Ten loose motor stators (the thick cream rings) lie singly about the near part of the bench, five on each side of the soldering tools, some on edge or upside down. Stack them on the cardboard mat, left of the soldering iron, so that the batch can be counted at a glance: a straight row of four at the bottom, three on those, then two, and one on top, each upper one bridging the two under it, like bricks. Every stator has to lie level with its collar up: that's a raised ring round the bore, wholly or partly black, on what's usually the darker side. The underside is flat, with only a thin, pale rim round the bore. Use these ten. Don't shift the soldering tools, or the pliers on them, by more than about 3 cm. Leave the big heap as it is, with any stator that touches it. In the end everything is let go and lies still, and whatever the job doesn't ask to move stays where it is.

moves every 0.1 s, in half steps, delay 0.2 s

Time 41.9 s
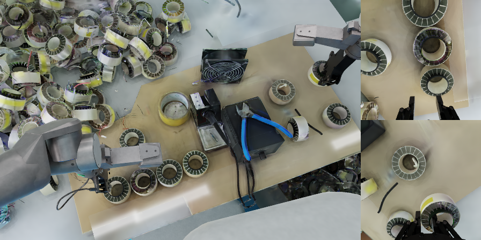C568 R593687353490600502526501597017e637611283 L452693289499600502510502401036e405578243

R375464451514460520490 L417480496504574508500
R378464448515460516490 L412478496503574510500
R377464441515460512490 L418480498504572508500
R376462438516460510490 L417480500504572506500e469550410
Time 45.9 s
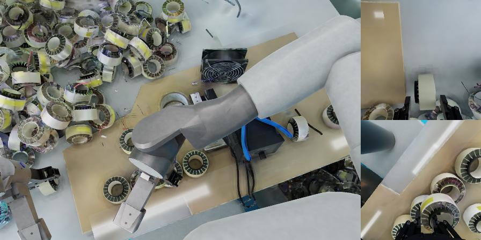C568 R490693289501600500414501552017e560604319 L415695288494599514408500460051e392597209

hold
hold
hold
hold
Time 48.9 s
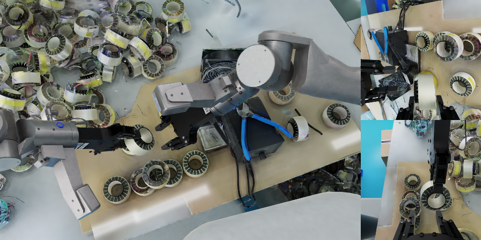C568 R490660304433571478468499595036e613619307 L474664305565573522431569476037e393595222

hold
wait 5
R492510497
R485518495498500499500
R478528490
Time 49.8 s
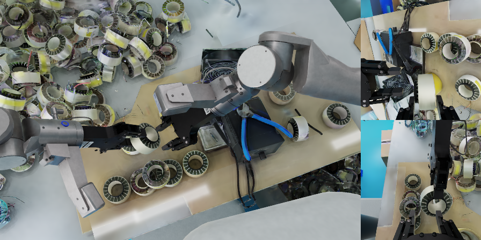C568 R490661304433571478468499595036e613619306 L476664305567571522433570477037e393596223

R474532489497498501500
R477530487
R481526489
R486516493
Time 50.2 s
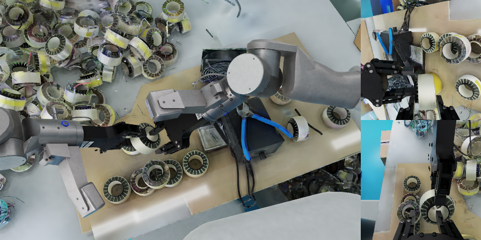C568 R485665302432570477468499595036e610622308 L476664305567571522433570477037e393596223

R489512494
R494506498
R499504497
hold
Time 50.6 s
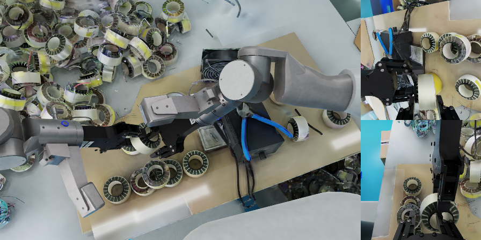C568 R483668301432570477467500595036e608624308 L476664305567571522433570477037e393596223

hold
R500502500500500500464
R500502500500500500464
R500502500500500500476
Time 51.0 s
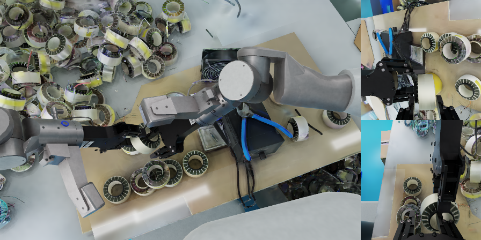C568 R483668301432570477467500595031e607624308 L476664305567571522433570477037e393596223

R500502500499500497484
R500502500499500497484
R500500500500500500484
hold
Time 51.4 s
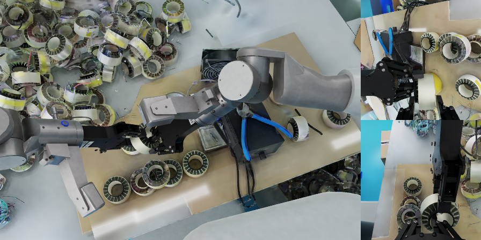C568 R483668301432570477467500595017e607624308 L476664306567571522433570477037e393596223

hold
hold
hold
L500500500500500500515
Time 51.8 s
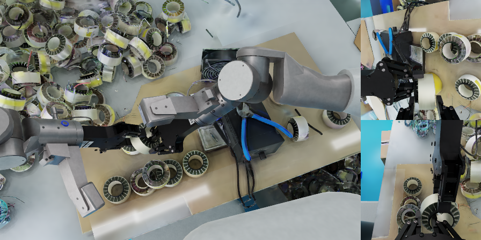C568 R483668301432570477467500595017e607624308 L476664306567571522433570477037e393596223

L500500500500500500515
L500500500500500500514
hold
hold
hold
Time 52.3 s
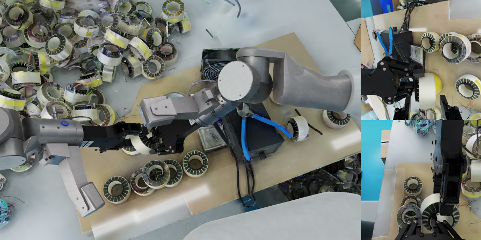C568 R483669301433570476467500595017e607624308 L476664306567571522433570477051e393596223

hold
R509510503 L492494497
R519520507 L485486495
R541540504505492491490 L474484497500500506500
R556552503511484483490 L468486499498502512500
R557542495522470469490 L480522514494506530500
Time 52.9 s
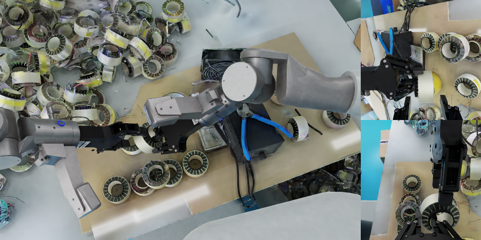C568 R485671302433570477466499594017e609623308 L474663305566572522432570477051e394595223

R550528486532460458490 L492558529490510545500
R540512476540450455490 L508590537485516559500
R541510470543444452490e405432551 L509606546484516569500
R537510473541448451490e393424542 L512602543485516565500
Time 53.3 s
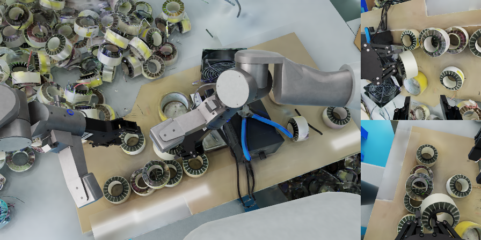C568 R497680300458588478445494583017e604616312 L470670309547587515416550477051e398591234

R533510474537452456490 L512594536486516557500
R525506483528464470490 L506568525488510538500
R519504490518478479490 L505544515493506525500
R509502499508490488490e465456502 L497522508498502512500
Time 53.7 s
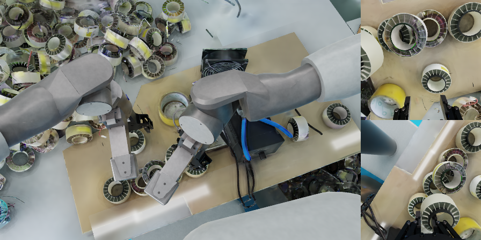C568 R505682295493600494418498558017e586603319 L472688317508600503402509484051e415587261

Re483468500 L500508500
R499498508 L496504499
L496502499
hold
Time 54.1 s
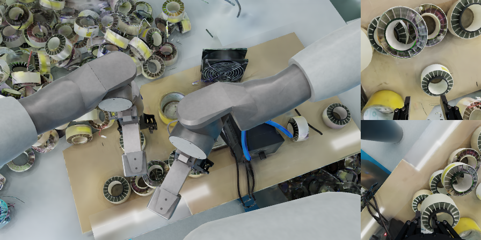C568 R506682294500600499414500551017e579596320 L473692318501600501401501486051e421588267

hold
hold
hold
hold
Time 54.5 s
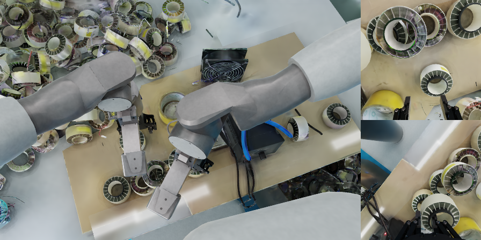C568 R506682294500600500414501551017e579596320 L472692318501600501401501485051e421588267

R501512503 L501514496497500501486
R501524503501502503490 L503526492497500501486
R504536499 L503538492497500501490
R507542498e496508501 L503540492
R505538498e491502501 L502536494
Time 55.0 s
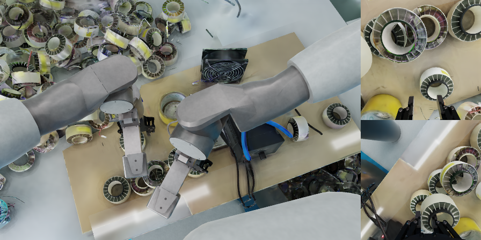C568 R506685295499600501415499552017e579597320 L473695317500600500401500485039e421590267

R504530501 L501530496
R501520498 L502522501
R501516496 L502516501
R501508498 L502508501
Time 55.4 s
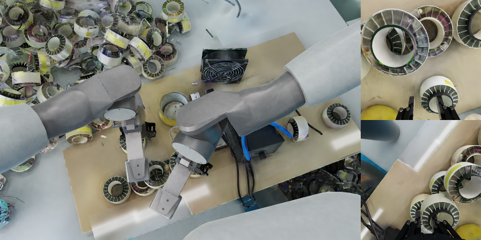C568 R507692295499600501415499553017e578598320 L473702316500600499401500485038e422594269

hold
hold
hold
R501500498500500500521 L499500502500498500463
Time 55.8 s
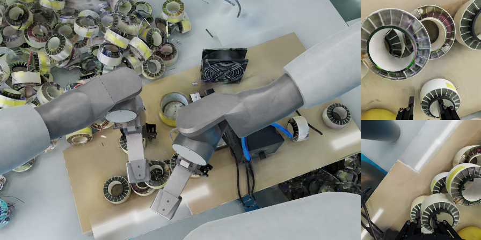C568 R507693295499600500415499552017e578599320 L473703316500600499401500485038e422595269

R500500500500500500521 L499500502500498500463
R500500500500500500518 L500500500500500500475
L500500500500500500484
L500500500500500500484
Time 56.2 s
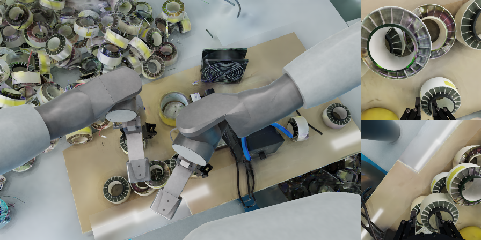C568 R507693295499600500415499552034e578599320 L473703317500600499401500485017e422595269

L500500500500500500484
hold
R500488500 L500486500
R501474498 L500472500
R512444508 L497450503502490501490
R524422521500504500500 L493438508502480501490
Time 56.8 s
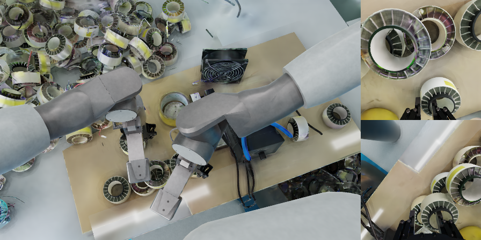C568 R507692294500600500415500552036e579598320 L473702316500600499401500485017e422594269

R551412548502508501500 L484442509503458499490
R574412565501512503500 L478454507503438499490
R592436580501516503500e621442452 L476458489502426501490
R601460585502516501500e616458444 L480456478502422501490e477462468
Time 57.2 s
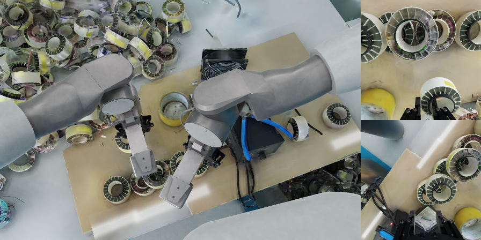C568 R514678300500600499416501555036e589590317 L471692317500600499407500462017e419588265

R607492587503518499500 L487456459502420501490e476458461
R606514585502518501500 L487456448501420503490
R609530582498518499500 L496458428500422500490
R610534580498518499500 L501458420503424499490
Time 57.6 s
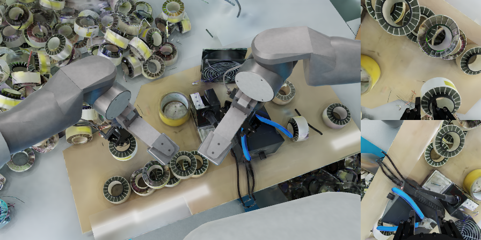C568 R534672316499600500422499562036e611584308 L467685310500600499444499417017e414583259

R610536580498518499500 L505476425503440499490
R608536579498518499500e546522459 L508496437501456498490e476508472
R606534578500518500500 L507516464501476498490e491512490
R604534578500518500500 L502526484500492500490
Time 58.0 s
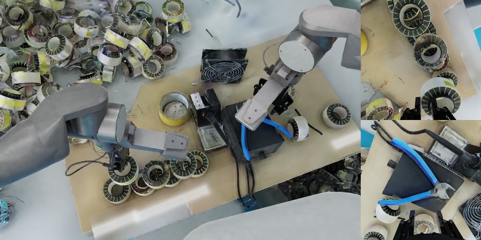C568 R555679332500600500428500570036e625590299 L467679296500600500491500400017e407582250

R582538561500516500500 L500518494
R564546546500512500500 L501506496
R537544522
R518540509
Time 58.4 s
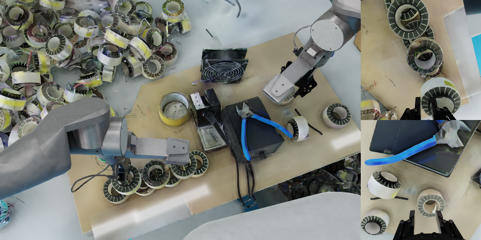C568 R573686346499600500436499577036e629593294 L468683292501600500498500400017e406584250

R504524499
R503510499e499512502
Re503510499
hold
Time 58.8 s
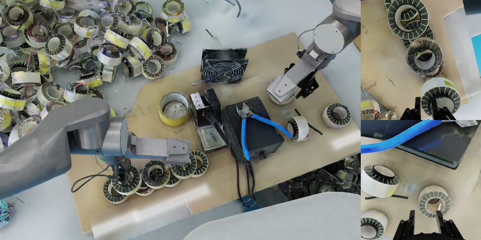C568 R576692348499600500437500578036e629595295 L468683292501600500498500400017e406584250

hold
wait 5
R501512498 L498512499
R504524495 L499524497
R506536494499502497500 L498536495
